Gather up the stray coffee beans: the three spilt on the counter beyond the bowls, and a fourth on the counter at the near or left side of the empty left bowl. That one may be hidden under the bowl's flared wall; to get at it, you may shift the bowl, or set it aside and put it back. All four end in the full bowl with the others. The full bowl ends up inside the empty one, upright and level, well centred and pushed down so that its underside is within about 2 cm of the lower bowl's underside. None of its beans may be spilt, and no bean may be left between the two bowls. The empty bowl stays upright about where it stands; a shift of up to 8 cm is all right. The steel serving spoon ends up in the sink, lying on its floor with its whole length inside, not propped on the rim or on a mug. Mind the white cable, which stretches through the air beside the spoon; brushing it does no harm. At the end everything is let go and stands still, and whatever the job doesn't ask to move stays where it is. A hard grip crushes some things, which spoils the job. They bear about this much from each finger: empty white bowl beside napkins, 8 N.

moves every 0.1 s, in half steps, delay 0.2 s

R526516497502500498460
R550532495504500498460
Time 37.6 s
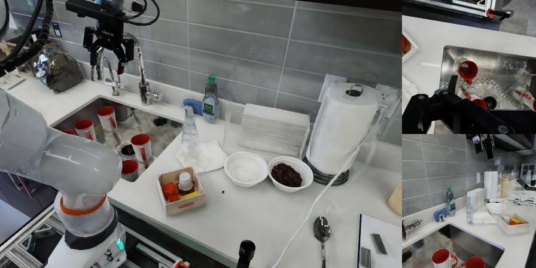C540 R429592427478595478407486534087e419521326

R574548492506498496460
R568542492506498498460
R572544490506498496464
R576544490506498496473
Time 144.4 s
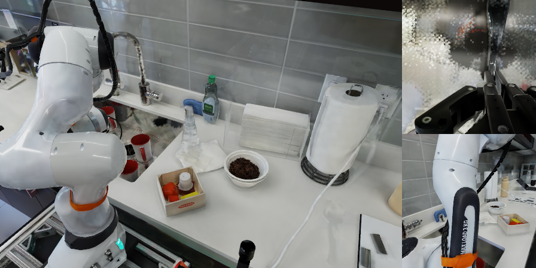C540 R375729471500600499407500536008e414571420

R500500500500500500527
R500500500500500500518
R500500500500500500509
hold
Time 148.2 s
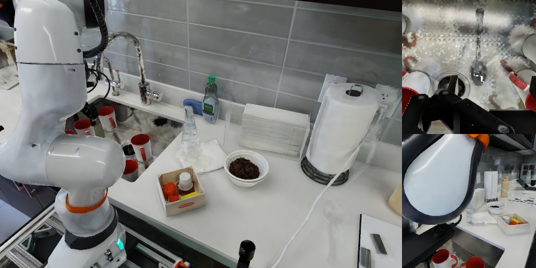C540 R376674471500600499407500536087e423535393

hold
hold
hold
hold
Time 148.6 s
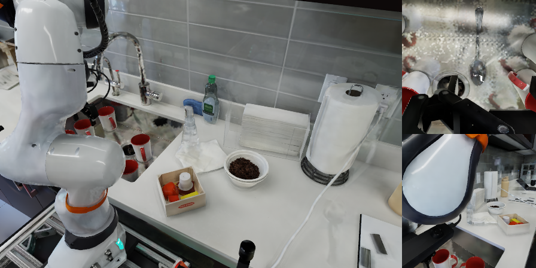C540 R375674472500600499407500536087e423535393

hold
hold
hold
hold
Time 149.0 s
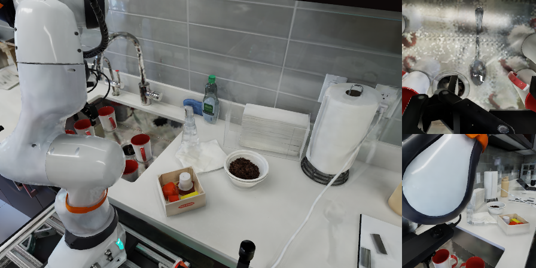C540 R375674472500600499407500536087e423535393

hold
hold
hold
hold
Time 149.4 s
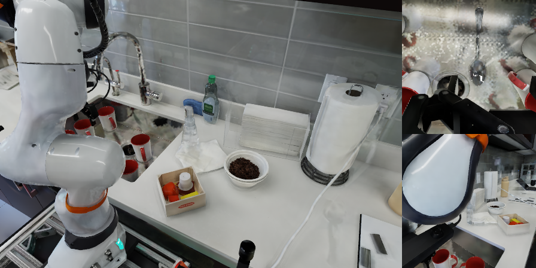C540 R375674472500600499407500536087e423535393

done
